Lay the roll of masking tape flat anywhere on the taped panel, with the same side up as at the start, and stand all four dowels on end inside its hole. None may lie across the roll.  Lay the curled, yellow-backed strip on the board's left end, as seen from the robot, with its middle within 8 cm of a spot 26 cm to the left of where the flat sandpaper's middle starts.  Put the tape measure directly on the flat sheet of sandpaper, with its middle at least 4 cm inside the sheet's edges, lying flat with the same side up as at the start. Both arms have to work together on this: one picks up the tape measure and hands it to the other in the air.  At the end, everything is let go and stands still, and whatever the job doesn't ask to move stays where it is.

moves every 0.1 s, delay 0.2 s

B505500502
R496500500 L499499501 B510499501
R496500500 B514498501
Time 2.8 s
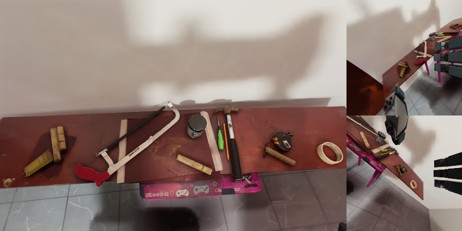C561 R611614249479578559403490478114e610572142 L394624229471537588595505529114e379571141 E500554

R497500500 B518498501
R497501501 B519497500
R497501501 B519497500
R498500500 B519496500
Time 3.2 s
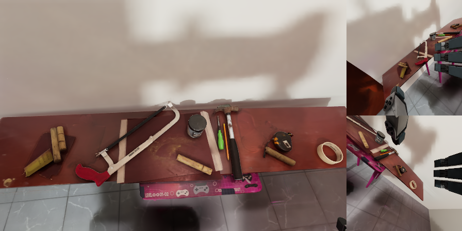C561 R612614252479578559403490478114e611572145 L394624232471537588595505529114e379571144 E500554

B519496500
B519496500
B519496500
B519496500
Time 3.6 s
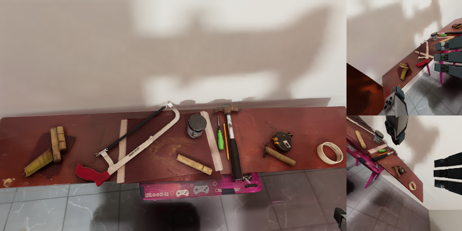C561 R612614257479578559403490478114e611572149 L394624237471537588595505529114e380571149 E500554

B519496500
B519496500
B519496500
B519496500
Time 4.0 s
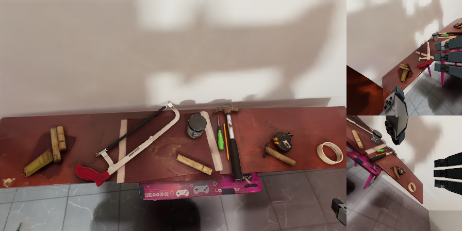C561 R613614262479578559403490478114e612572154 L395624241471537588595505529114e380571154 E500554

B519497500
B519497500
B519497500
B519496500
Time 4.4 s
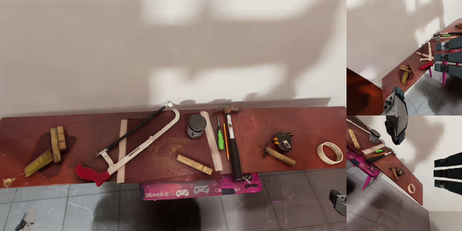C561 R613614266479578559403490478114e612572159 L396624246471537588595505529114e381571158 E500554

B519496500
B519496500
B519496500
B519496500
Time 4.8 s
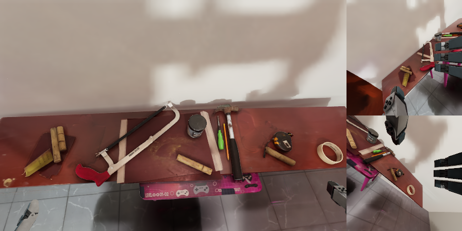C561 R614614271479578559403490478114e613572164 L396624251471537588595505529114e382571163 E500554

B519496500
B519496500
B520496500
B520496500
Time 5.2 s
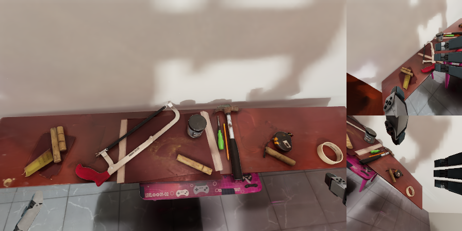C561 R614614276479578559403490478114e613572168 L397624256471537588595505529114e382571168 E500554

B520496500
B519497500
B519497500
B519497500
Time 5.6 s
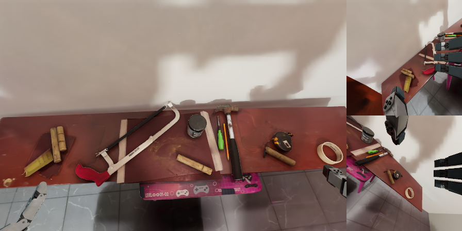C561 R615614281479578559403490478114e614572173 L397624261471537588595505529114e383571173 E500554

B519496500
B519496500
B519496500
B519496500
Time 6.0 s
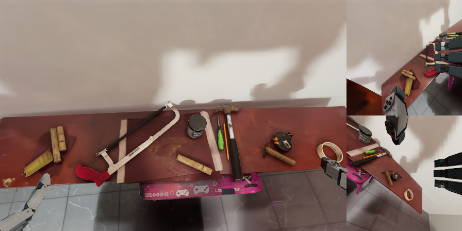C561 R615614286479578559403490478114e614572178 L398624266471537588595505529114e383571178 E500554

B519496500
B519496500
B519496500
B519496500
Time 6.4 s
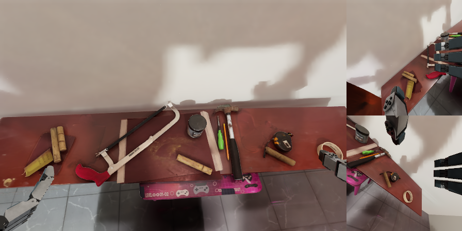C561 R616614291479578559403490478114e615572183 L398624270471537588595505529114e384571183 E500554

B519496500
B519497500
B519497500
B519497500
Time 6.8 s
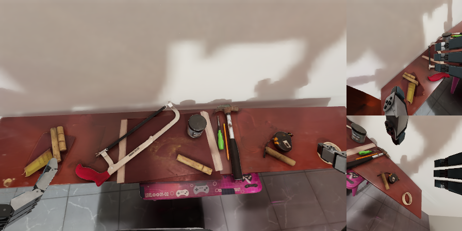C561 R617614296479578559403490478114e616572188 L399624276471537588595505529114e385571188 E500554

B519496500
B519496500
B519496500
B519496500
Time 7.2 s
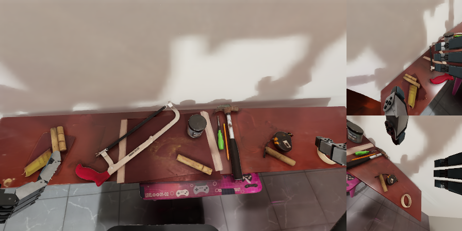C561 R617614301479578559403490478114e616572193 L400624281471537588595505529114e385571193 E500554

B519496500
B519496500
B520496500
B520496500
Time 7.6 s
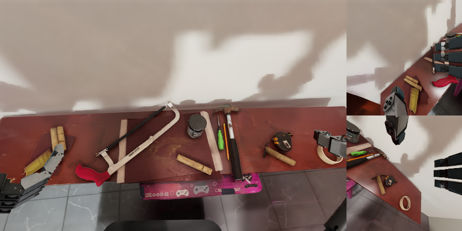C561 R618614305479578559403490478114e617572197 L400624285471537588595505529114e386571197 E500554

B520496500
B519496500
B519497500
B519497500
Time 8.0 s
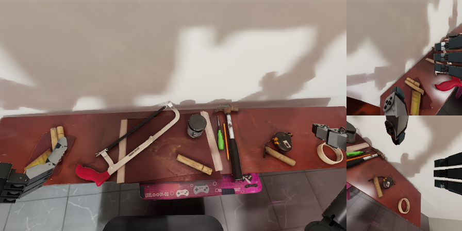C561 R619614311479578559403490478114e618572203 L401624291471537588595505529114e386571203 E500554

B519497500
B519496500
B519496500
B519496500
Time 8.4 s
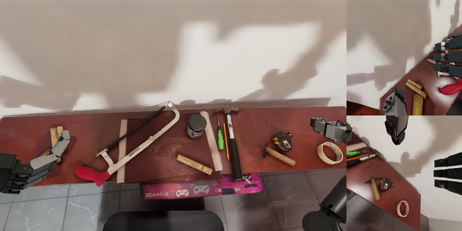C561 R619614315479578559403490478114e618572208 L401624295471537588595505529114e387571207 E500554

B519496500
B519496500
B519496500
B519496500
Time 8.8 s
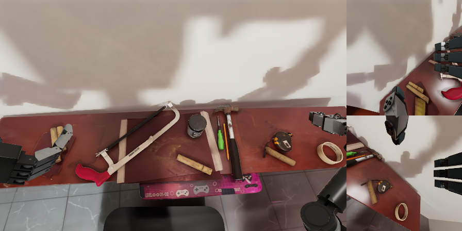C561 R620614320479578559403490478114e619572213 L402624300471537588595505529114e387571212 E500554

B519496500
B514497500
B510498500
B505499500
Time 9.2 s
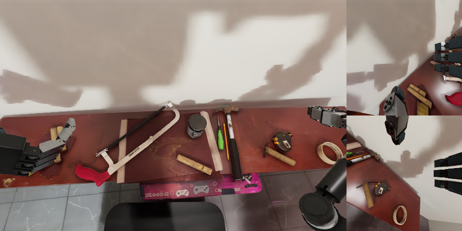C561 R620614325479578559403490478114e619572217 L403624305471537588595505529114e388571216 E500554

hold
hold
hold
R505503500502498500460 L500500500500500500460
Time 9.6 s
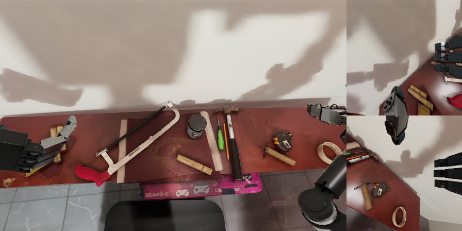C561 R620614326479578559403490478114e619572218 L403624306471537588595505529114e388571218 E500554

R509507500504496500460 L500500500500500500460
R512510499504496499462 L500500500500500500496
R512509499504496499460 L500500500500500500490
R512508499505495499510 L500500500500500500507
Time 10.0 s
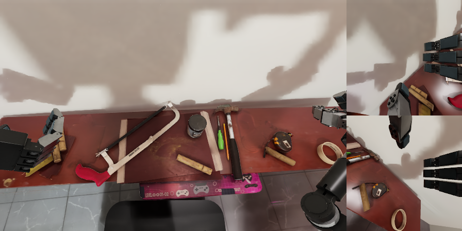C561 R622616326476575561404491474047e620572219 L402624306470536588595505530067e388571218 E500554

R509507499504496499500
R509507500503497499500
R510508500504496500500
R511509499504496499500
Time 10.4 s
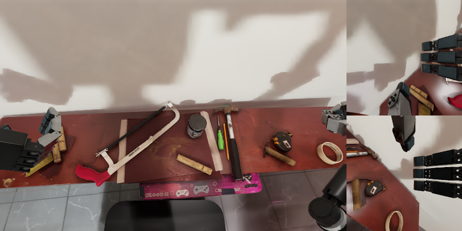C561 R627619326472571565406493467028e619572222 L402624306470536588595505530064e388571218 E500554

R510509500504496499500
R509508501504496499500
R509508500504496500500
R510508499504496500500
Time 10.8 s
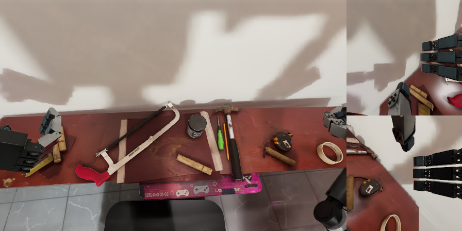C561 R631622326468567567408495461028e613573228 L402624306470537588595506529065e388573218 E500554

R509509500504496499500 L500497500
R511511499505496499500 L500497500
R512511499505496499500 L500496500
R512511500504495500500 L500496499
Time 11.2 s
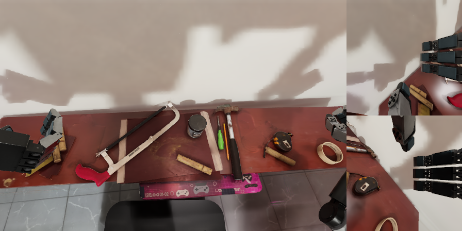C561 R636626326464562570411499455028e614580230 L403626306471537588595505530065e388581219 E500554

R510509500503496500500 L500494499
R510508499504497499500 L500493499
R510509499505496499500 L500492499
R511511499504496499500 L499493499
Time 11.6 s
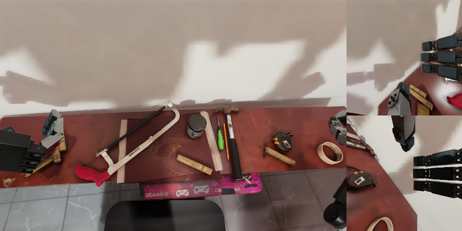C561 R640629326460558571413501450028e619588230 L403626306471537588595505530064e388588221 E500554

R511510500504496499500e517522497 L499493500e490520508
R509508500504496500500e516520497 L500493499e487518508
R509508499503497500500 L500493499
R507506499503498500500 L500493499
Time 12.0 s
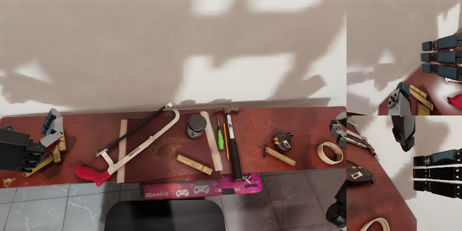C561 R643632326456554572417505445028e624596230 L402626306471536588595505530064e386596224 E500554

R506505500503498500500 L500492499
R506506500502498499500 L500492499e484510505
R506506499502498499500 L500493499e482508504
R506505499502498500500 L500494499
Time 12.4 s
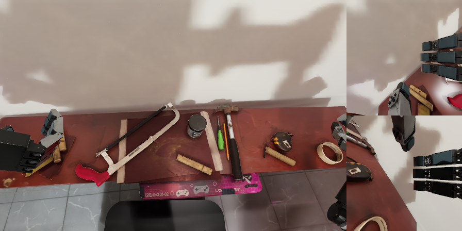C561 R646635326453550572419507442028e627602230 L402625306471537588595505529065e384602226 E500554

R505504500502498500500 L500495499
R503504501e500507504 L500495499
R504505500502499500500e504510501 L501496500e484506503
R504503500 L500495499e482505502
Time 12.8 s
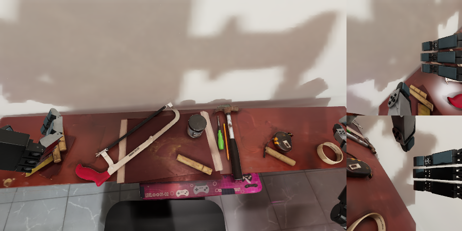C561 R649636325451549572421509440028e628605231 L402626306471537588595505529065e381604227 E500554

R503504500501499499500 L500497500
R502502500501498499500 L501497499
R502502500 L500497500
R503502500502499500500 L500497499e487503502
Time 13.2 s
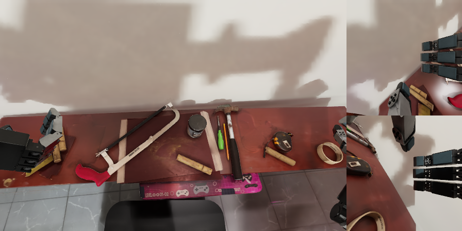C561 R650637325449548572422510438028e629608232 L403625306471536588595505529065e377607228 E500554

R502503500 L500497499e486503501
R502504500
R502502500501499500500
R502502500 L500498500
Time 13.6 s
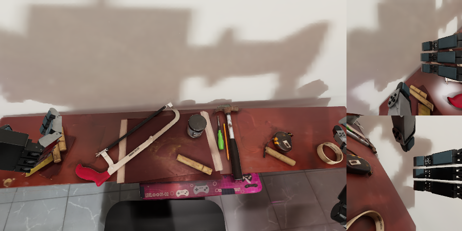C561 R651638325449547572423511438028e629610233 L402625306471536588596505529065e375608229 E500554

R502502500
R502501500501499500500 L500498500
R502502500 L500498500e491501502
R502503500 Le490503502
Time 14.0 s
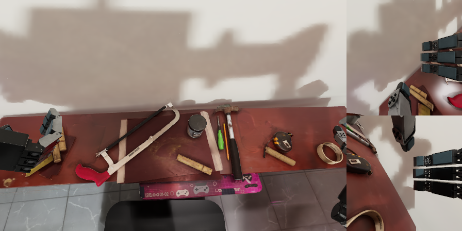C561 R651639325448546572423512437028e630611233 L402625306471537588595505529065e374609230 E500554

R502502499501499500500
R502501500
R501502500
hold
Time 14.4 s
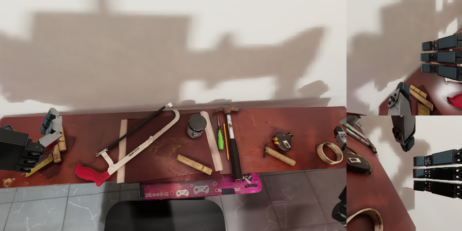C561 R652639325447545572424512436028e630613234 L403625306471537588595505529065e373609230 E500554

hold
hold
hold
hold
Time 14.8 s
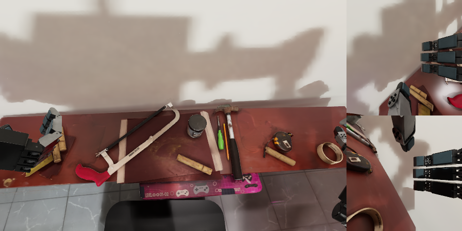C561 R652639325447545572424512436028e631613234 L402624306471537588595505529065e372610230 E500554

hold
R499501501499500499500e500500502
R496504505498498496500e498499506
R493507510495496492500e498498512
R490511515493495488500e495496517
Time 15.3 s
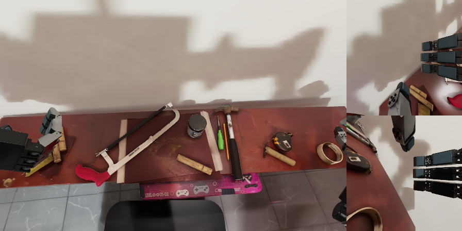C561 R652640325448547571424513436028e630613235 L402624306471537588595505529065e372610231 E500554

R491514517490494485500e494495521
R493518517488494483500e490494526
R496520518486495482500e492491529
R503523514484495481500e493488531
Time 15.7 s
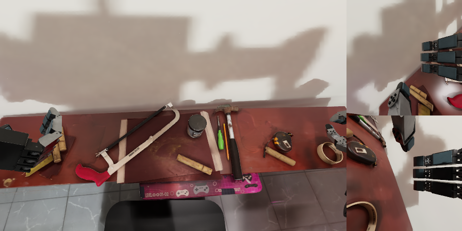C561 R649646332455567559434519427028e628610243 L403624306471537588596505529065e372610231 E500554

R511524509482496481500e494486531
R518524503480498482500e493484532
R524521497480501483500e492482532
R529517490480503485500e493481530
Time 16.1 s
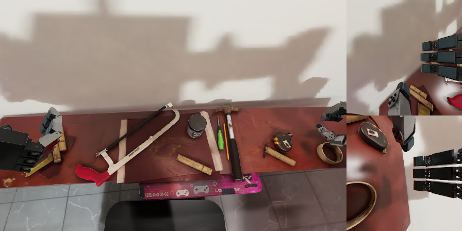C561 R653656335474590536443516419028e625605256 L403624306471537588595505529065e372610231 E500554

R531514484480504488500e495481528
R530510479481505490500e496481525
R527506476483507492500e496481523
R523503475485507494500e496483520
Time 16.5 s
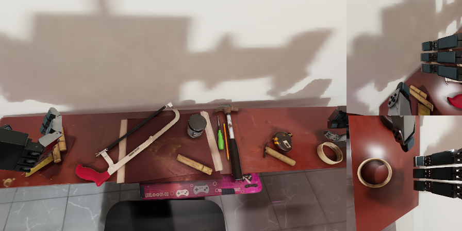C561 R664662330492599513441506419028e623598266 L403624306471537588595505529065e372610231 E500554

R517501477488506497500e498486515
R512500482492505498500e499490510
R507500490495503499500e500494506
R502500496e500498502
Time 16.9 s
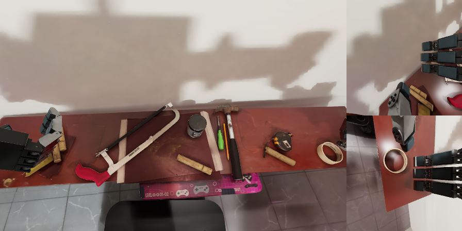C561 R673663320500600493434495425028e621592273 L403624306471537588596505529065e372610231 E500554

hold
hold
hold
hold
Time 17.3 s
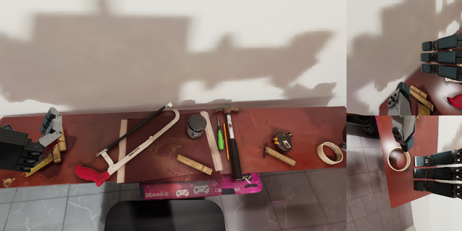C561 R674663318501599490433493426028e622591274 L403624306471537588596505529065e372610231 E500554

R503505502e504503497
R510515504e512508491
R517525507e520512485
R522528508e525513481
R520524507e523511481
R513516504e516507487
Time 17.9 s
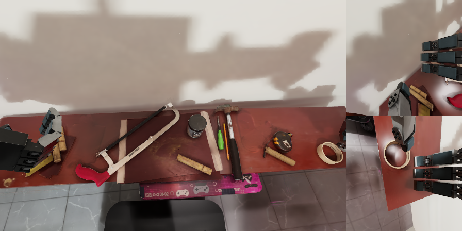C561 R678670322501600490433493426028e626593271 L402624306471537588595505529065e372610230 E500554

R506507501e507503494
R502501500
hold
hold
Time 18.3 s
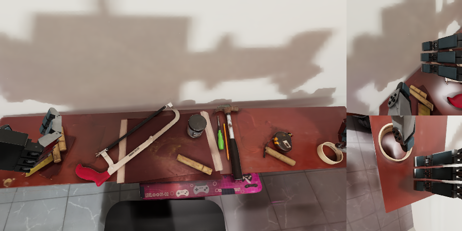C561 R682675324501599490433493426028e632596266 L402624306471537588595505529065e372610230 E500554

hold
R500508500e503504494
R500523500e510511483
R500533499e515514474
R501526498e514511478
R501511498e507505489
